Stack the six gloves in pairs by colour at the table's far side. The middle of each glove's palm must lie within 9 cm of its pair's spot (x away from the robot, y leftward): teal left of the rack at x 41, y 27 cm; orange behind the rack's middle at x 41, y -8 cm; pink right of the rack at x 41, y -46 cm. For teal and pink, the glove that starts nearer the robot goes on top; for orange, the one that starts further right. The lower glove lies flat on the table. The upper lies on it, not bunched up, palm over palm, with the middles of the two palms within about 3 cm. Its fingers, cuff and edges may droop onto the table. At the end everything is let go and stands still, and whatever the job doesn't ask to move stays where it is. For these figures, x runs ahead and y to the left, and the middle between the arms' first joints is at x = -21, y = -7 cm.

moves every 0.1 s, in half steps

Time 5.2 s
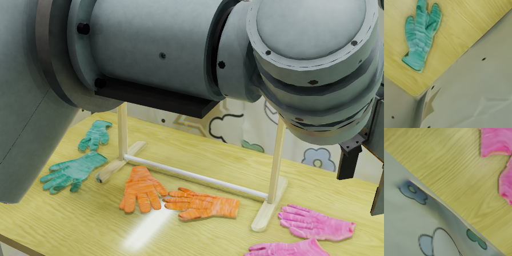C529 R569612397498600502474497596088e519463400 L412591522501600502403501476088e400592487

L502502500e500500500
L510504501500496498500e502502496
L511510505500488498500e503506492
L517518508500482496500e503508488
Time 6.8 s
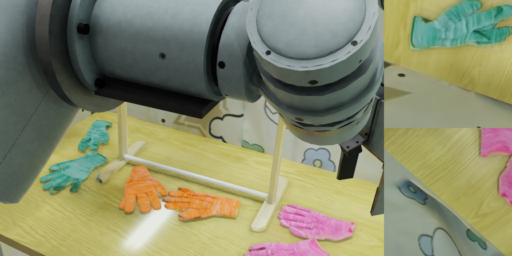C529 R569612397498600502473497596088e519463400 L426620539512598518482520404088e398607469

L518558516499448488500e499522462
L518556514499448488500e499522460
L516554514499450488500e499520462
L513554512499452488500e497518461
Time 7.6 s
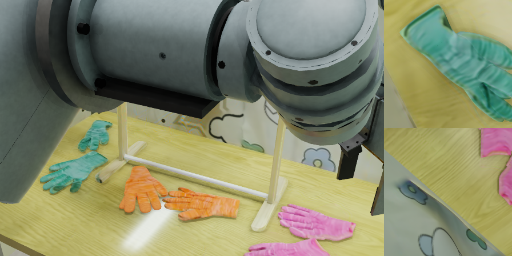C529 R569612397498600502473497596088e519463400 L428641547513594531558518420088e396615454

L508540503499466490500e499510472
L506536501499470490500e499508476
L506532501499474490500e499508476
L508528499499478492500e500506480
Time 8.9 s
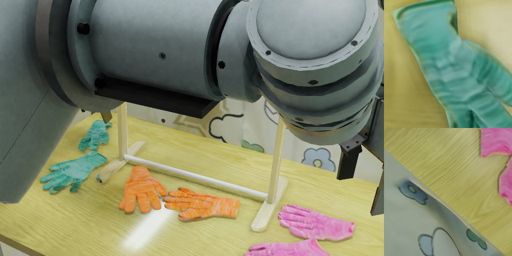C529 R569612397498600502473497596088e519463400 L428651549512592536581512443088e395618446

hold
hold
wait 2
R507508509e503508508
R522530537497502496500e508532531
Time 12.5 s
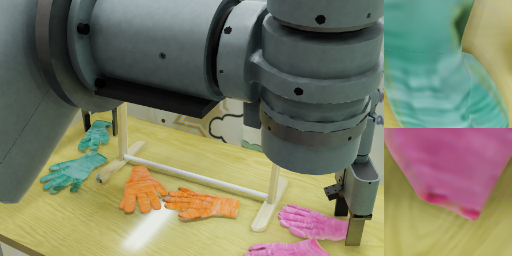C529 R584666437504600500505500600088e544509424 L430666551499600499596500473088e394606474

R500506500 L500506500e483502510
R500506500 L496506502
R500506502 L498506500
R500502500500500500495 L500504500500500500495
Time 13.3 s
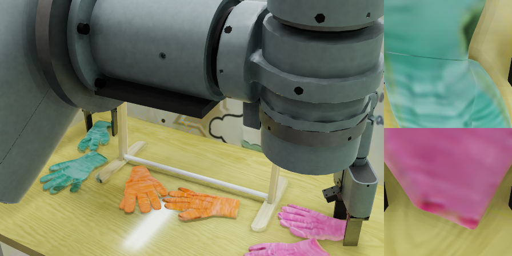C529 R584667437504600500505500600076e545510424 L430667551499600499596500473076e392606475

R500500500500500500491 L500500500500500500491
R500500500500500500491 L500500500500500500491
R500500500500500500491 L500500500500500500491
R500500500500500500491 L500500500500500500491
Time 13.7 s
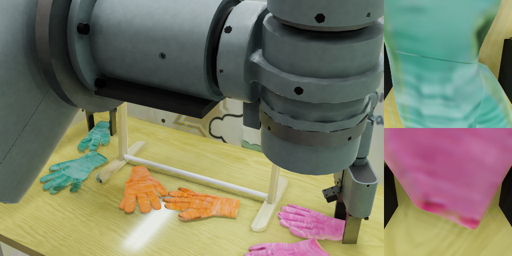C529 R584667437504600500505500600065e545510424 L430667551499600499596500473065e392606475

R500500500500500500491 L500500500500500500491
R500500500500500500491 L500500500500500500491
R500500500500500500495 L500500500500500500491
R500500500500500500495 L500500500500500500491
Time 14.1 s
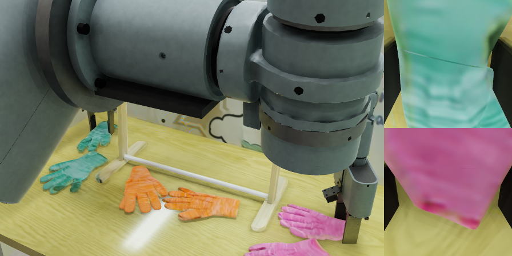C529 R584667437504600500505500600064e545510424 L430667551499600499596500473053e392606475

R500500500500500500495 L500500500500500500491
R500500500500500500505 L500500500500500500491
L500500500500500500495
L500500500500500500495
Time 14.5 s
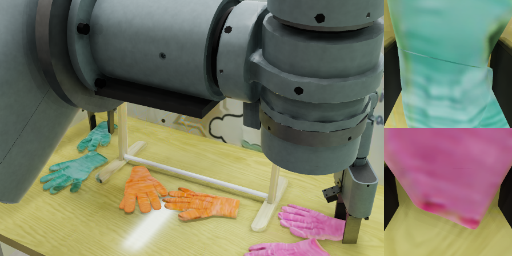C529 R584667437504600500505500600064e545510424 L430667551499600499596500473052e392606475

R503488504500498500500 L504490500500502500495
R507478507500494500500 L508478499500504500505
R507480507500494500500 L510478501
R505480509500494500500 L510480501500504500500e492494513
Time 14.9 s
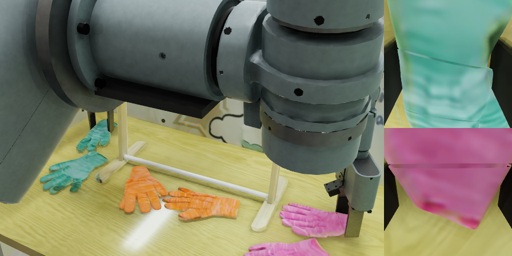C529 R585663439504600500502500600064e545507423 L430665551499600499596501471052e392605476

R507476509500492498500 L510476499500506500500e490492515
R507478507500494498500e507480493 L508478501
R503488504e511488495 L502490502
hold
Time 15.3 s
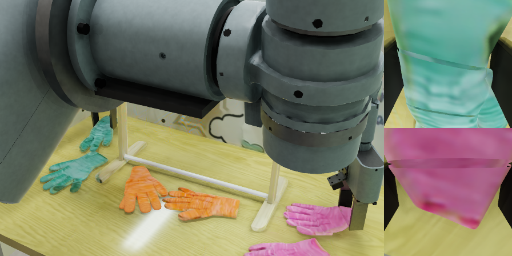C529 R586660440505600500498500600064e545504422 L432662550499600499595500469052e392604478

hold
hold
hold
hold
R507500509500492500500 L504502500500504500500
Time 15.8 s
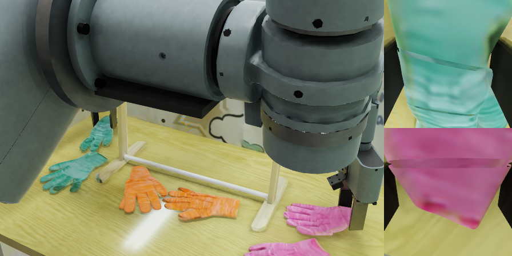C529 R586660440505600500498500600064e545504422 L432662550499600499595500469052e392604478

R514500518500484500500 L508504499500506500500
R516502520500480500500 L510504499500506500500
R515502522500476500500 L510504499500506500500
R513500524500474500500 L508504499
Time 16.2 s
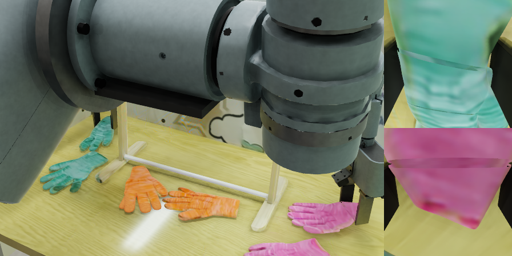C529 R590660444505600501483500599064e547506422 L433662551499600499594501465052e392604478

R511500524500472502500 L508504499500504500500e491496509
R511500526500468502500e495516505 L508504499500508500500e489496511
R511500526500468500500e487518506 L506504501500508500500
R511502526500468498500 L506506501500506500500
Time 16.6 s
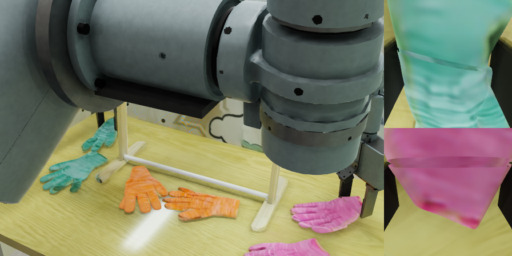C529 R592660449504600502461500592064e548508423 L436663550499600499592500460052e391603479

R509502525500466500500 L508506501500506500500
R507500525500464500500 L508506501500506500500
R507500525502466500500e493516505 L508506499500506500500
R507502525500466500500e489520507 L508504499500506500500
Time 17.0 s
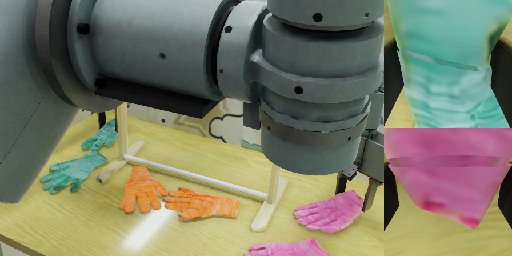C529 R594660455503600503436500577064e549511423 L437665551499600499590501456052e391603480

R511500526500466498500 L508504499500506500500e493494511
R507500525500468500500 L508506499500508500500e491494511
R507500525500470500500 L506506501500506502500
R507504525500472500500e493524505 L506506501500506502500
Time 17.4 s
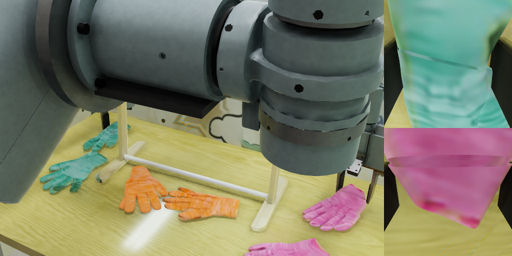C529 R595660461503600503419501559064e549514424 L439666550499600498588500452052e391602481

R507508525500476500500e489532507 L508504501500506500500
R511512522500480500500 L508504499500504500500
R510516521500482500500 L508504499500504500500
R510518519500486500500 L508502499
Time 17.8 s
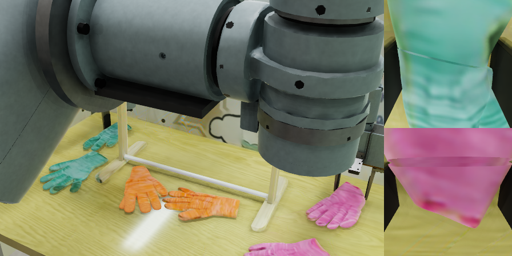C529 R596662467502600504411500546064e549520424 L440667551498600499586501449052e391602481

R508516519500490500500 L508500499
R510514517e496534503 L508500501e493496509
R510514517e494536503 L508502501500502500500e493496511
R514510518 L506502501
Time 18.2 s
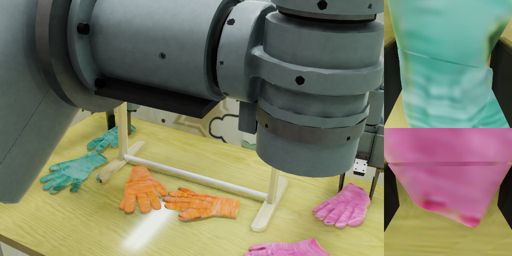C529 R600665470503600503410501543063e550527425 L443667549499600498585500448052e391601482

R512506518 L506502499
R507502509500500500514 L504500498500502500514
R502500500500500500514 L500500500500502500513
hold
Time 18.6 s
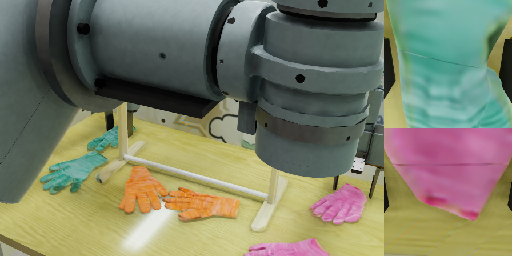C529 R599666472502600504409500542077e550529425 L443667550499600498585500447066e391600483

hold
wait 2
R498490496 L500490498
R497478492 L498482496
R497484494 L498488498
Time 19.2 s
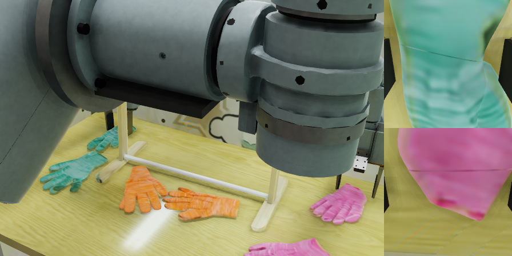C529 R600663470502600503410501543077e550526425 L443665549499600499585500447066e391600482

R497484494 L498488498
R493480489 L498482498502500498500
R497484494 L500486498
R495486489 L500488500502500498505e484504502
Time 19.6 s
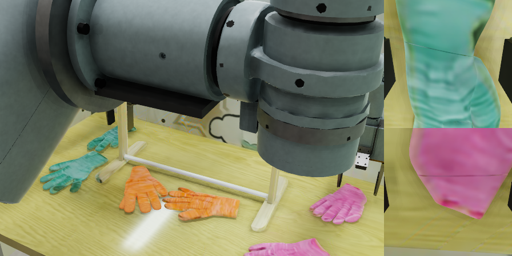C529 R600660468503600503410501543077e549522424 L444661550500600501585500447067e391601482

R492482485 L500482500506500497505e480508500
R493486489 L498486502506500497500
R493486489500498500505 L500488500504500497505
R492482485500498500505 L500484502504500497505
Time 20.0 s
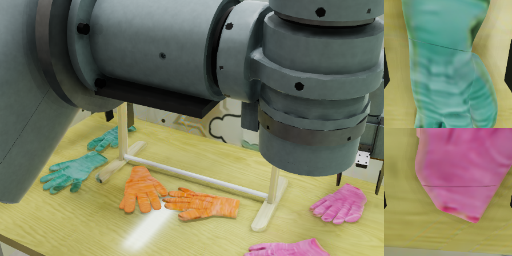C529 R598657465502600503409501542081e548517424 L444658550503600505584500446074e388602482

R495484489 L500488502504500497500
R495486489 L502486502504498497505
R492482485 L502480502506498497505
R495486489 L500486502506500497500
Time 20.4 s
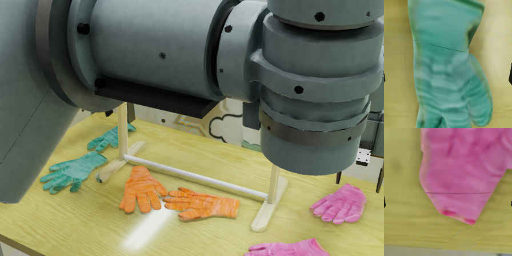C529 R597653462502600503409501542081e547512424 L445654550506599509585500447079e387604481

R495486489500500500505 L500488502504500497505
R492482485500500500505 L502482502506500497505
R493486489 L502486502
R493484489 L500488502504500497500
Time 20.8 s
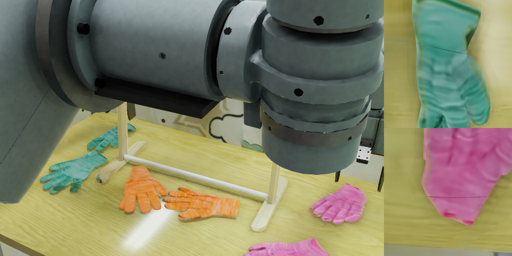C529 R596650459502600503409501542086e545508423 L445651551508599513585500447084e385605480

R492482485 L500482504507500495500e484506500
R495486489 L500488502
R498494498 L500496500
hold
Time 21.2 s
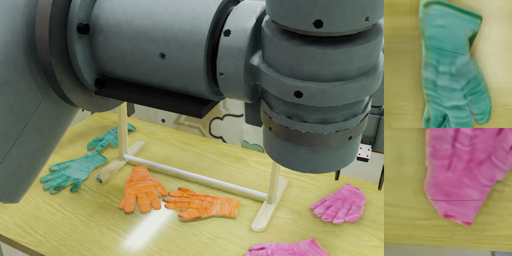C529 R595648458502600503409501542086e545505423 L444649552509598515585500447084e383607478

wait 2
L476512463494500503500e493518477
L420538376478498511500e477554427
L379550314468496516500e465574387
L396538344474494513500e470558402
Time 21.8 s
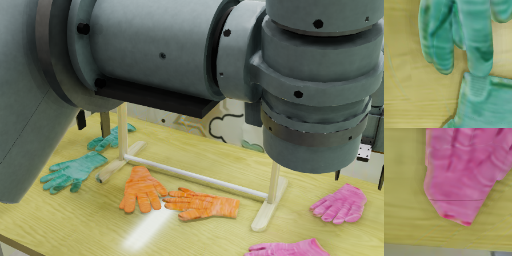C529 R595648458502600503409501542086e545505423 L426656525500600499586500449084e379615466

L454518432487496505500e485526454
L492506487
hold
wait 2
L511496489507508495500e501508478
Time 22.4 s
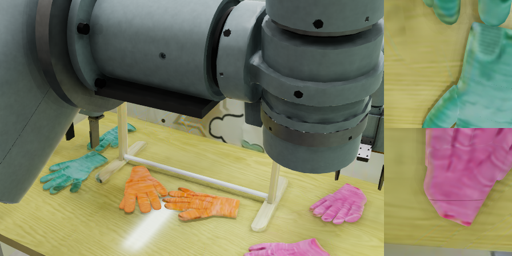C529 R595648458502600503409501542086e545505423 L423657520500600497586499449084e377619458

L536488468522522487500e504524430
L546476451530528482500e507530396
L534476454524520485500e503522412
L513488475509508493500e501508460
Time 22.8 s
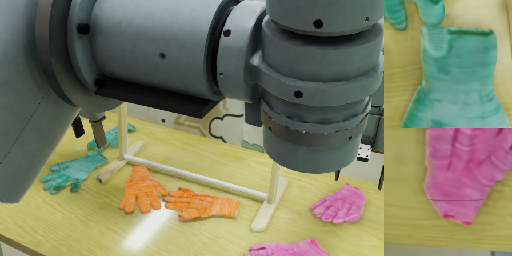C529 R595648458502600503409501542086e545505423 L430653512511599513577500436084e378623444

L501498492
hold
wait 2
R490502497502504500500e498496500
R469508488503514504500e490490499
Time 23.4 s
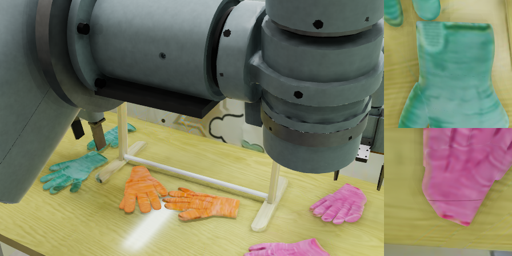C529 R593649457502600504411500545086e544504422 L430653511511599513577500436084e378623443

R439514472503526508500e482482498
R418516458505534507500e474472497
R403518440503542506500e466466496
R396512425501548508500e465464494
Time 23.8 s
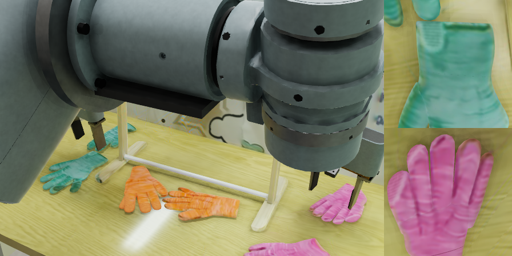C529 R575652447498600507427493568086e538498422 L430653511511599513577500436084e378623443

R398508409497548506500e463462491
R410504392494548501500e463464491
R420496392492544497500e463466489
R438492398491538495500e467470490
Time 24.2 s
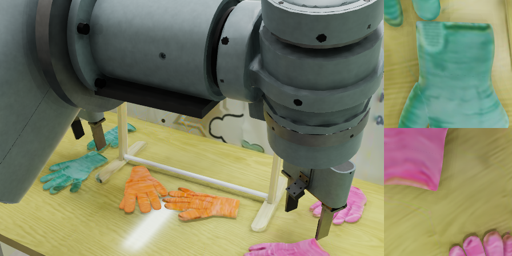C529 R558653428500600505452496588086e531491420 L430653511511599513577500436084e378623443

R454490418492526497500e477480493
R474492448494516497500e487488494
R490496483498506500500e494496497
hold
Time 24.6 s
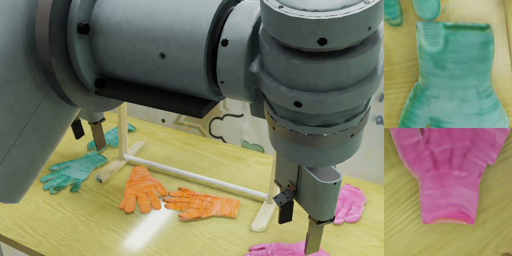C529 R551652416502600501465500594086e528488419 L430653511511599513577500436084e378623443

hold
hold
hold
R508508503 L498508496498500504500
R515516506 L499516494495500505500
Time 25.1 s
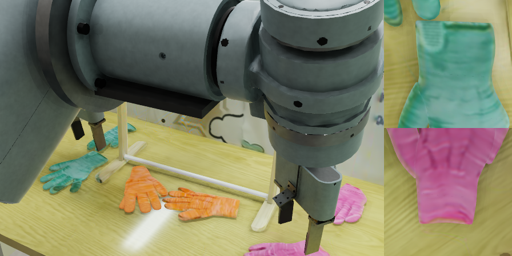C529 R552653417502600501464500593086e529489419 L430654511510599512577500436084e378623443

R517520506 L499520494493500505500e482500518
R517518506e540514503 L497520492493500505500e475500523
R515518506500502500500e542512501 L495518493495502505500
R515518506 L495518493496502503500
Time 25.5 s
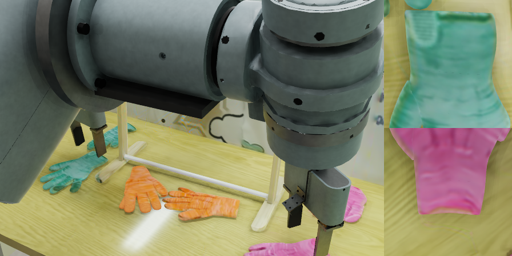C529 R557656418503600501465500594086e535492420 L430658509507599508576500436084e376623446

R516518504500502500495 L497518494496500503500
R515518506500502500495 L497520494493500505500e488498519
R515520506500502500495 L498520496493500505500e483498522
R516520504e528518501 L496518500495500505500
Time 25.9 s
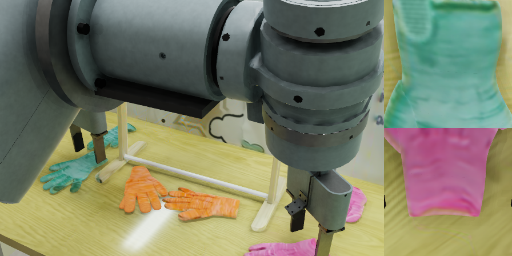C529 R559660420503600501466500594081e538496421 L429662508503600503576500435084e374623448

R514520504e530518502 L498518500
R508520503 L500518500
R508520501 L500518500
R506520503 L502516502e483500510
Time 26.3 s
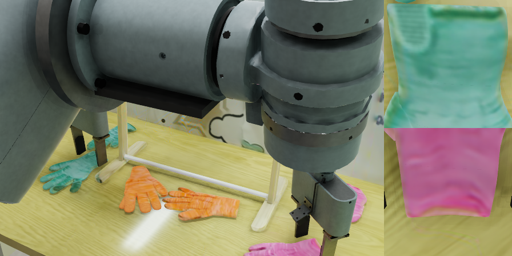C529 R561664420502600501467500594080e542500422 L430665509503600503576500435084e374623449

R504514500 L502510502e482500514
R502508500 L498506502
R500506500 L498506500
R500506498 L498506500
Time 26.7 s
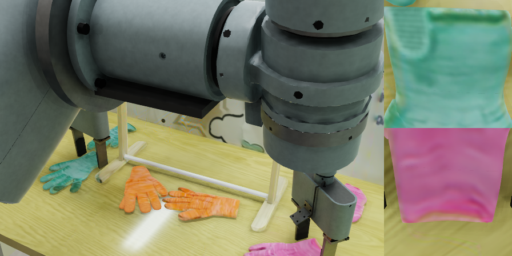C529 R562666420502600501467500594080e543502422 L430666509503600503576500435084e372623450

R500506500 L500506500
R500504500500500500495 L500504500500500500495
R498500500500500500495e510498497 L498502500500500500495e491500507
R498500500500500500491 L500500500500500500491e491500507
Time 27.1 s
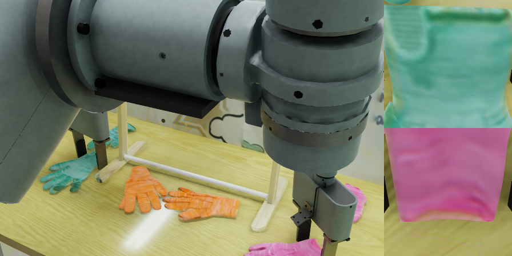C529 R562667421503600501466500594075e544502422 L430667509502600503576500435079e371623450

R498500500500500502491 L498500502502500500491
R500500498500500500491 L500500502500500500491
R502500500500500500491 L500500500500500500491
R500500500500500500491 L500498500500500500491
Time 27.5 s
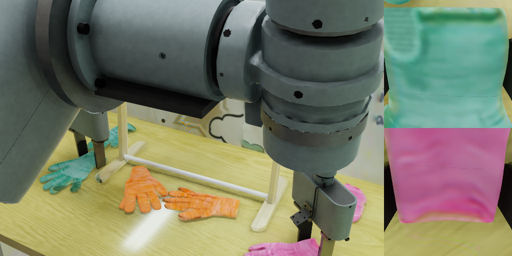C529 R562667421503600501466500594062e545502422 L430667509503600503576500435066e370623451

R500500500500500500491 L498500500500500500491
R498500500500500500491 L500500500500500500491
R502500500500500500491 L500500500500500500491
R500500500500500500491 L500500500500500500491
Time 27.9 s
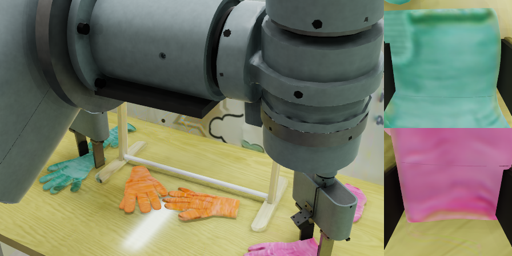C529 R562667421503600501466500594054e545502422 L430667509503600503576500435059e370623451

R500500500500500500495 L500500500500500500495
R498500500500500500495 L500500500500500500495
R502490504500498500495 L500492504500500500495
R503482508500496500505 L497482510500500500505
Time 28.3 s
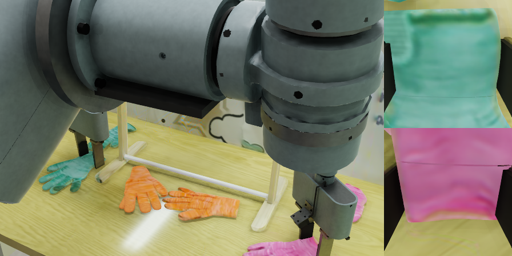C529 R562666421502600501466499594054e544501422 L429667509502600503576500435059e370623451

R505478511500496500500 L497478512
R503478508500494500500 L499476512
R505478509500494498500 L499476512
R503478508500496500500 L499478512
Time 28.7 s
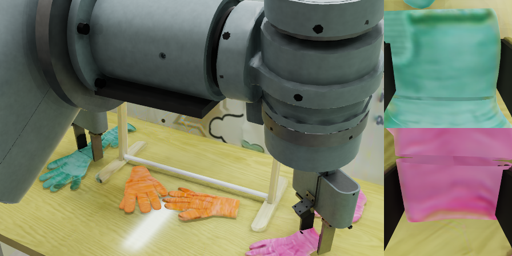C529 R563661423502600501462500593054e541498421 L429662511502600503576500435059e371622454

R501486506e501488494 L499488508
R502496502e508494497
hold
hold
